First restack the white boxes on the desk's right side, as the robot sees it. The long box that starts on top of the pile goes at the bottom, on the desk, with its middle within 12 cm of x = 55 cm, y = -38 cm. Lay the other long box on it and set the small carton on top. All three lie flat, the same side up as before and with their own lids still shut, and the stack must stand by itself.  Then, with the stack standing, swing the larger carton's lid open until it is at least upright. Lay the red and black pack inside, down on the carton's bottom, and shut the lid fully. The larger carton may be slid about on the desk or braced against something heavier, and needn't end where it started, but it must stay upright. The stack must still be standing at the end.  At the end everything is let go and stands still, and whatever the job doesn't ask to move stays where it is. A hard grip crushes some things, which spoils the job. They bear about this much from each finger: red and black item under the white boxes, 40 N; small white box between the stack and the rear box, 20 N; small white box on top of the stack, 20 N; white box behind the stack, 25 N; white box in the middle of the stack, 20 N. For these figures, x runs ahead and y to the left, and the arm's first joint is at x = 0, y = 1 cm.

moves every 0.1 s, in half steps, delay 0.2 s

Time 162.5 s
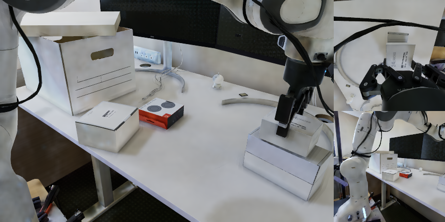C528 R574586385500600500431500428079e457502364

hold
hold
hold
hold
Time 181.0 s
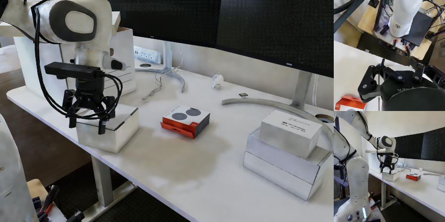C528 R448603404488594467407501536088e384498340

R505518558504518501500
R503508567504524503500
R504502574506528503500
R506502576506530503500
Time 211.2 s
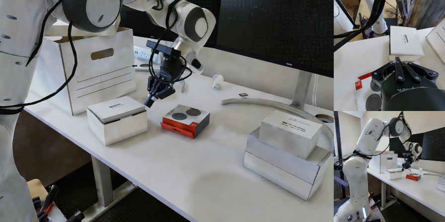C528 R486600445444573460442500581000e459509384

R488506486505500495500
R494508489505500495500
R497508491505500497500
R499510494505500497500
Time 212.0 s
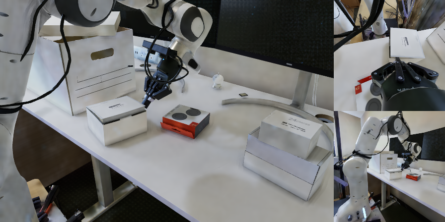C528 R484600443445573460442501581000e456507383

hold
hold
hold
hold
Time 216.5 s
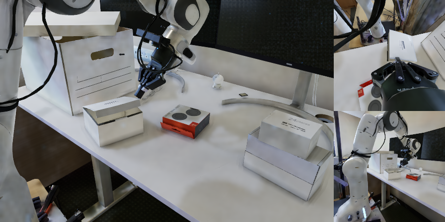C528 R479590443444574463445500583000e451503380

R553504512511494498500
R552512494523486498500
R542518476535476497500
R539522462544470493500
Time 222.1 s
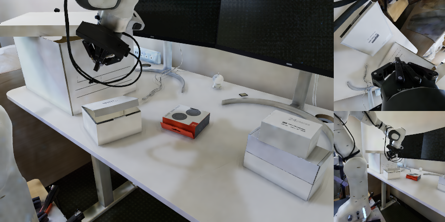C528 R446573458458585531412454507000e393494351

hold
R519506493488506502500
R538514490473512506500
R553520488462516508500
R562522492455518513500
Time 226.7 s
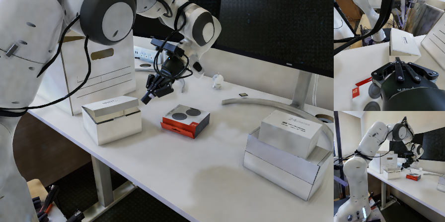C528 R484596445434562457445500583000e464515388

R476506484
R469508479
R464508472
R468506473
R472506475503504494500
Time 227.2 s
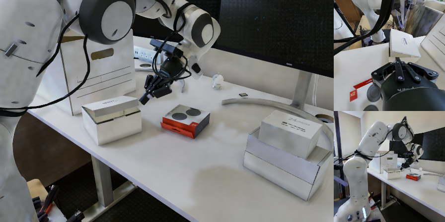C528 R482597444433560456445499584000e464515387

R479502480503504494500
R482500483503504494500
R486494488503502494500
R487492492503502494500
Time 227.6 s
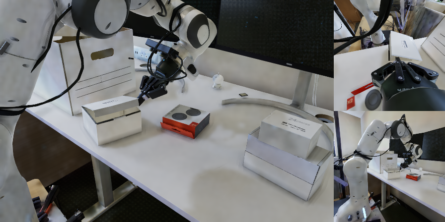C528 R478596443433559456445500584000e461512386

R484484497
R482478499
R481474503
R479472505
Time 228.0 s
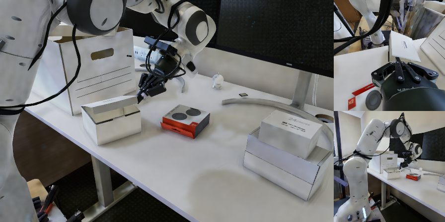C528 R478594443433560457446499584000e460511385

R476470508
R476470510
R482476509
R487484506
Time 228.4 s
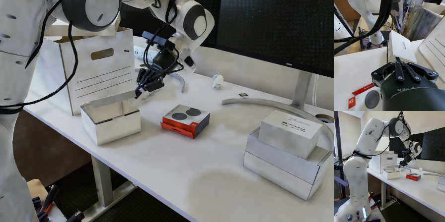C528 R476590444433561458446498584000e458509385

R489492502494504497500
R492494501494504497500
R492496501494504497500
R492496501
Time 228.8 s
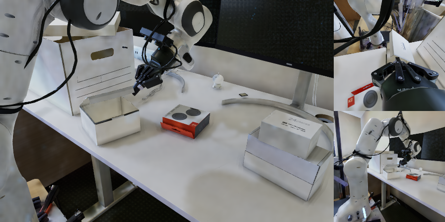C528 R475588445433562458445498583000e457509385

R494498499
R498498498
R501498496
R501500494
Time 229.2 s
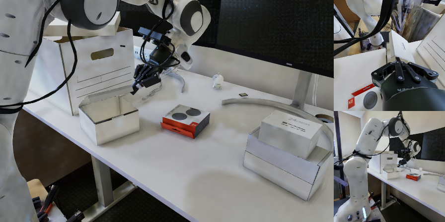C528 R474588446434561457446500584000e457509385

R501500496
hold
hold
hold
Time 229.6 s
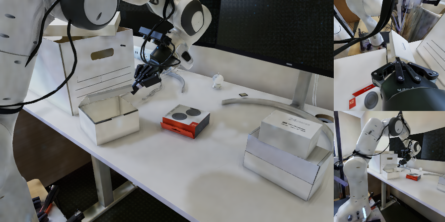C528 R474588445433561458447500584000e457509385

hold
hold
hold
hold
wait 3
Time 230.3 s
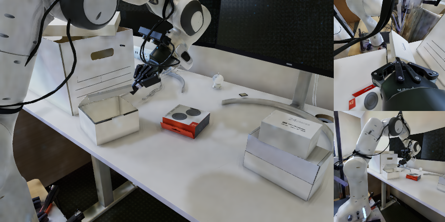C528 R474588445433561457446500584000e457508385

hold
R528504504508498499500
R551506510516496501500
R557506499532490501500
R556506489544486501500
R546506477551484500500
R533504469553482500500
R520502465555482501500
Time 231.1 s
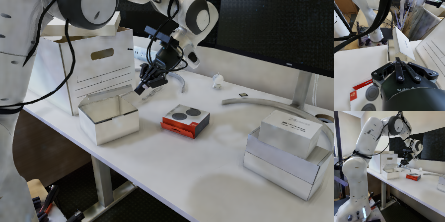C528 R480588445434566464444488582000e457507382

R514502464557482499500
R508502465557482499500
R504504464557482499500
R493504467557482499500
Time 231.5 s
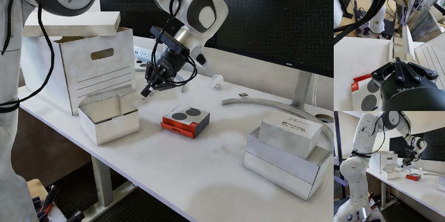C528 R485588440435573478438467572000e452502375

R487506468557482499500
R476504470557482497500
R470504471557482497500
R464504472558482495500
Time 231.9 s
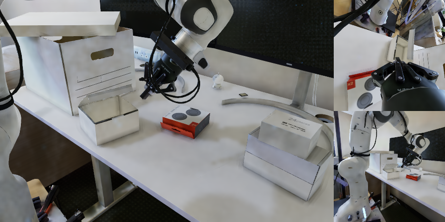C528 R484588435435576493434449555000e443496369

R460502473558482495500
R458502473558482495500
R458502473558484495500
R457502475558484495500
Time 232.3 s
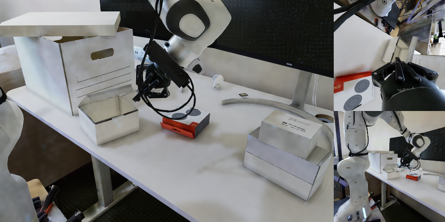C528 R478588431434574508431435534000e432493365

R459502475558484495500
R459502477558484495500
R461502478558484495500
R459510493546488493500
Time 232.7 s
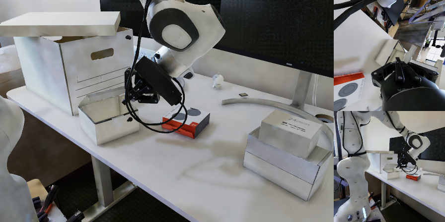C528 R471588427432570522431429510000e422491362

R454516507533492493500
R456518521521494493500
R459518530513496492500
R468498533506498489500
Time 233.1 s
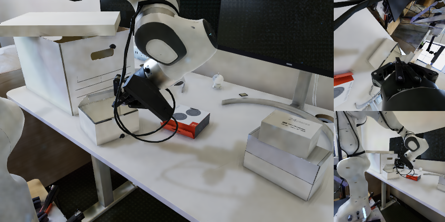C528 R464589426430564533431428493000e415490361

R478478535503500484500
R484456540497504479500
R483444544494508475500
R478440551490510472500
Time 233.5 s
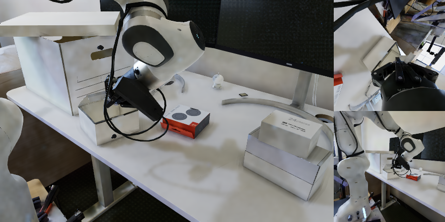C528 R458589429432565534429430491000e409491360

R475438557489510470500
R470444562489510470500
R469446566489510470500
R480462551494508477500
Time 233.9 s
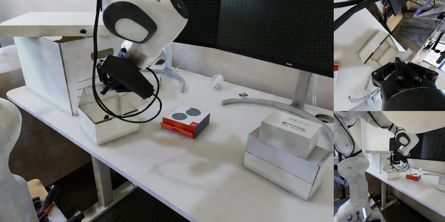C528 R455581435441573533422438497000e397493358

R492474535496506485500e476508484
R502484523501502492500e498500488
R507492517
R510494514
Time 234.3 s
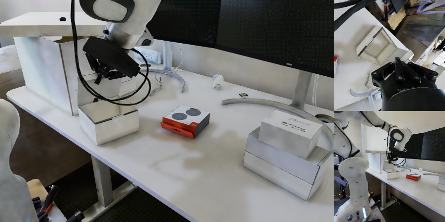C528 R450576440450581531415447503000e386496356

R508494513
R506494511
R504494511
R503494509
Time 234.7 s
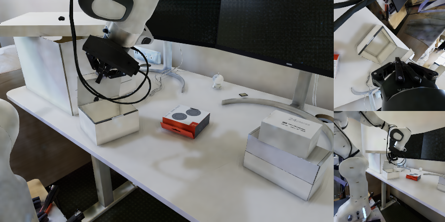C528 R451576441452581532415448503000e386496355

R503494507
R503494505
R502496500
hold
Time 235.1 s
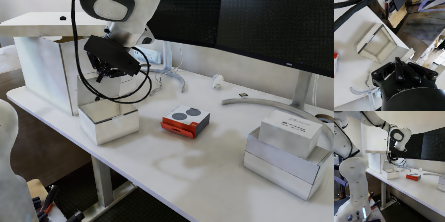C528 R451576442451581533415448502000e388495355

hold
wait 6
R489490518495498495500
R480478539491494491500
R467478554487494490500
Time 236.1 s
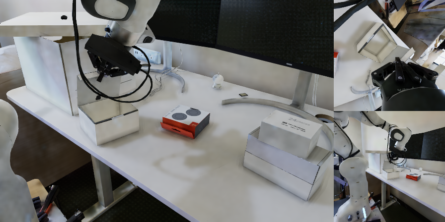C528 R452576443451581532415448502000e388495355

R462484559487494490500
R465492553489496492500
R480500537493498495500
R489506531
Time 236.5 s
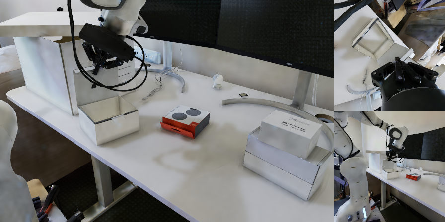C528 R447572449454584527413451503000e388495355

R493508529
R493510529
R491510531
R489508531
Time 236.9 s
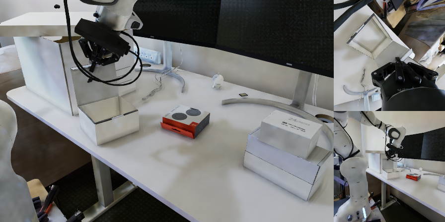C528 R444572452455586525412453503000e387495356

R487508530
R487506530
R489506529
R492506525
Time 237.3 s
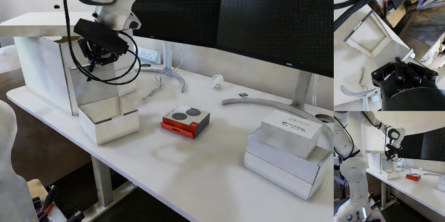C528 R443572454455586524412453503000e388495356

R494504523
R497504520
R497504520
R497504520
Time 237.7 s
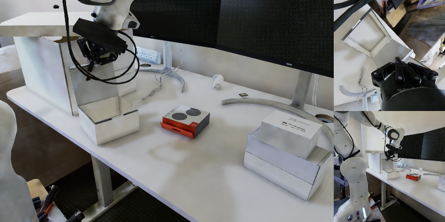C528 R442572455455586523412454503000e388495356

R497504520
R496504515
R498502510
R499502504
R502500500
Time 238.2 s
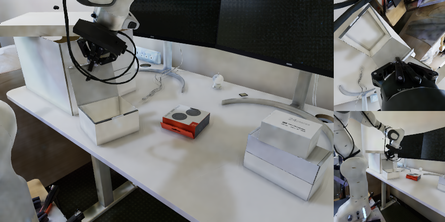C528 R441573458455586524412453503000e389495357

hold
hold
R520498475
R540498452
R556498428
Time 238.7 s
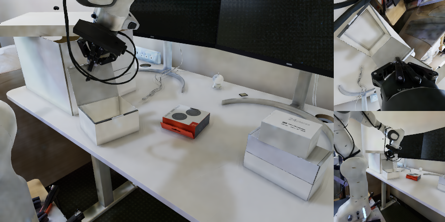C528 R441573458455586525412453503000e389495357

R546500428
R543502418498494498500
R542504412498492498500
R546504404499490496500
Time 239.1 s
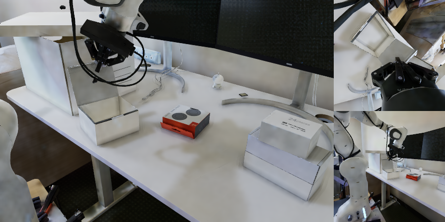C528 R449572453456586527412453506000e390495357

R531504420498490498500
R538510427502484490500
R545520432503476484500
R554530442504466474500
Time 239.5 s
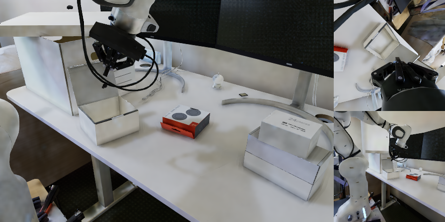C528 R457572444457586526411454506000e391494357

R564538452505460468500
R567544462506456464514
R568548468506454462500
R568550470506454462500e510496487
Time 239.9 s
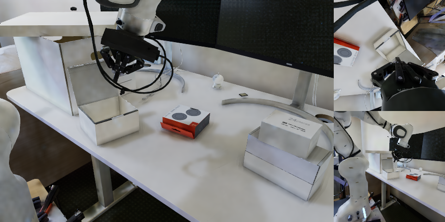C528 R466575438465591523406465493001e391494357

R567550472506452462494e510496487
R565550474506452462493
R563548474506452462495
R563548472506452462500
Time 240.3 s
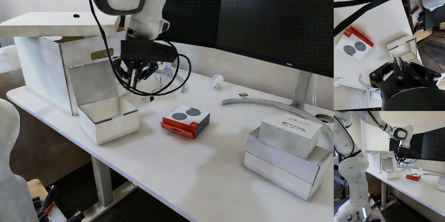C528 R477581436478595521405484474010e393494358

R563548472506452462500
R563548472506452462500
R563548472506452462500
R563548472506452462500
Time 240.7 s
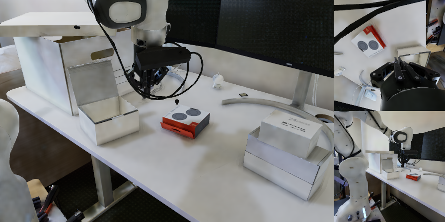C528 R488587435493597522411504455008e395493358

R561548471504452462500
R557546473504454464506
R550542476503458468506
R540538480502462474500
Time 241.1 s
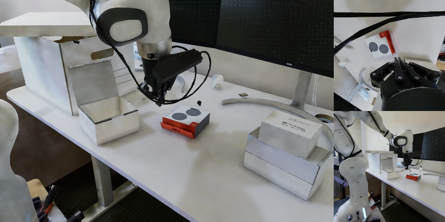C528 R500593433507596526424522439008e398492357

R529536484501468478500
R518534487501474484500
R510530489502478486500
R506528491502480490500
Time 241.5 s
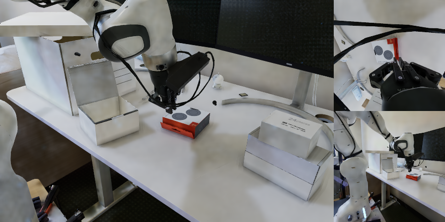C528 R507597431516594529438533429014e402492357

R504526490502482490500
R504524490502484490500
R504524490501484492500
R500522490501486494500
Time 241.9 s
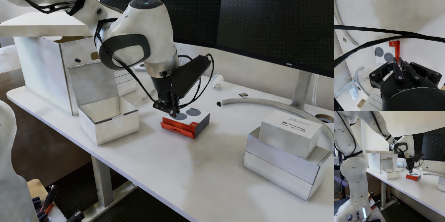C528 R510600431520593531444536426014e404491357

R497518491501488496500
R493514491501490496500
R491510493500490498500
R491510493500492498500
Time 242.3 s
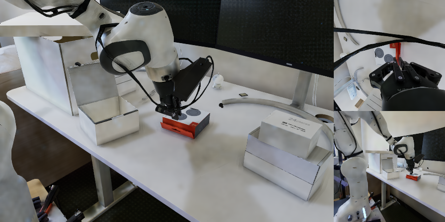C528 R511602431521592532447538424014e406491357

R491508491500492498500
R491508491500494498500
R493506493
R496502497
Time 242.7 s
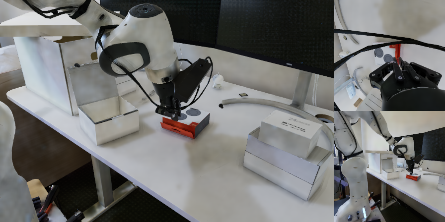C528 R511602430521592533449539423014e407491357

R498498500
R498496500
R500496500
R500496500
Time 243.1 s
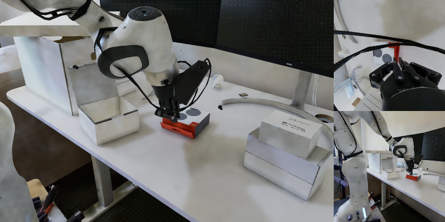C528 R510603430521592533451539422014e407491357

hold
hold
hold
hold
hold
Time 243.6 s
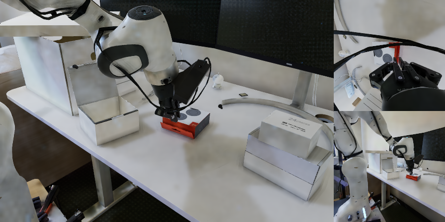C528 R510603430521592533451539422014e407491356

R498514500
R500528502
R500526502
R501522504
R505522507
R507524507
R507530507
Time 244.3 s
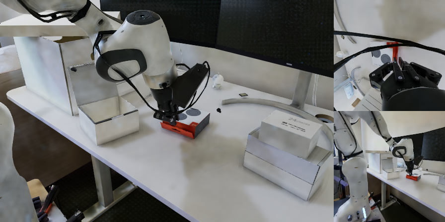C528 R509605429521592533450539423014e407491357

R505532507
R507536509
R507536509
R507528509
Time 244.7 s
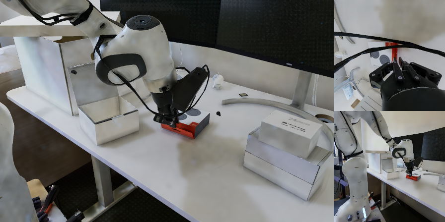C528 R509608429521592533450539423014e409491357

R507520507
R508510511500498500486
R510504514500498500486
R510502514500498500489
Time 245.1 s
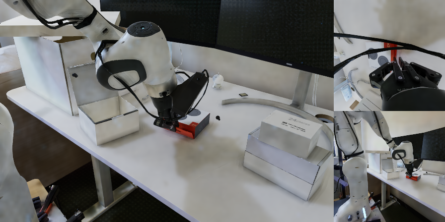C528 R510611429521592533450539423013e412490359

R510504514
R510504514
R510504514
R510504514
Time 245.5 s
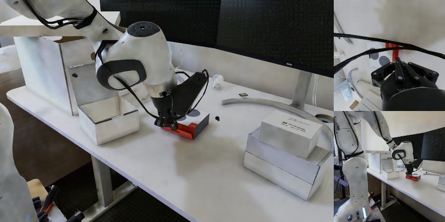C528 R510611430521592533450539423001e412490359

R510504514
R510474512
R511442510498498502499
R516402515484500510499
R520368513471502520499
R517390505475506516499
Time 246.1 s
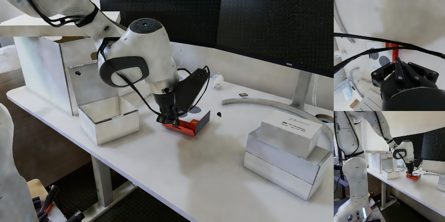C528 R511608432520592533452539421001e412490359

R512426498482508509499
R504472488489508506499
R497496483491506505499
R495502483493506505499
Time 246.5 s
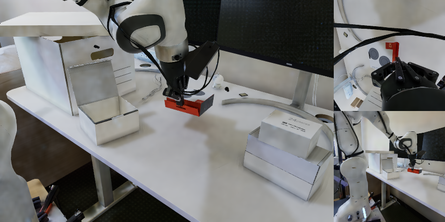C528 R514593436515596526451530418001e410491359

R496500485493506503499
R498498489494506501499
R499496494
R498494498
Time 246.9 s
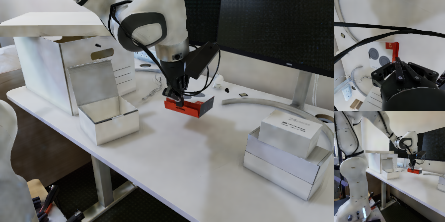C528 R514594434514596523449527418001e410491360

R498494498
R498496498
R498498498
hold
